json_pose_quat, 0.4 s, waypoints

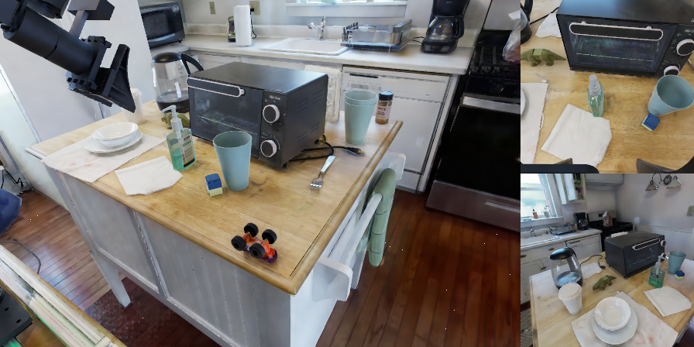R 340 -7 233, 74 -3 -67, -4 -100 0, 74. Camera 7 -555 423, 70 46 -54, 52 -85 -5
{"arm": {"position": [0.340, -0.007, 0.233], "rotation": [0.009, 0.915, -0.016, 0.404], "gripper": 0.074}}

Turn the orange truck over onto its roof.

{"arm": {"position": [0.336, -0.051, 0.212], "rotation": [0.022, 0.918, -0.134, 0.372]}}
